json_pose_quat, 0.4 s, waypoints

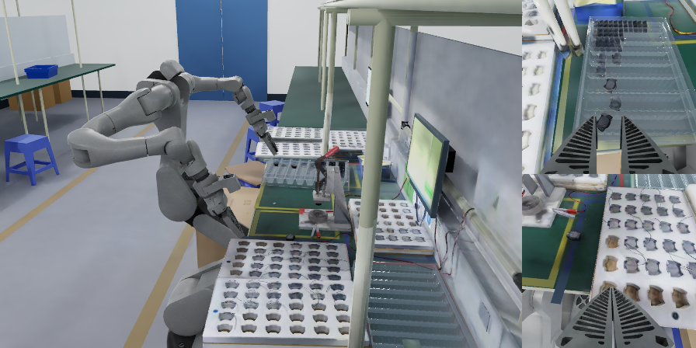R 317 -365 82, 50 4 -87, 9 -100 0, 0. L 367 524 108, 50 -4 -86, -7 -100 0, 41. Camera 539 -1765 818, -10 93 -34, 99 11 0
{"right": {"position": [0.317, -0.365, 0.082], "rotation": [0.010, -0.965, -0.046, -0.258], "gripper": 0.000}, "left": {"position": [0.367, 0.524, 0.108], "rotation": [0.012, 0.964, -0.035, 0.262], "gripper": 0.041}}

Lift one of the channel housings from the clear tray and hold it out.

{"right": {"position": [0.411, -0.297, 0.099], "rotation": [0.066, -0.931, -0.259, -0.249], "gripper": 0.048}, "left": {"rotation": [0.012, 0.965, -0.035, 0.261], "gripper": 0.040}}
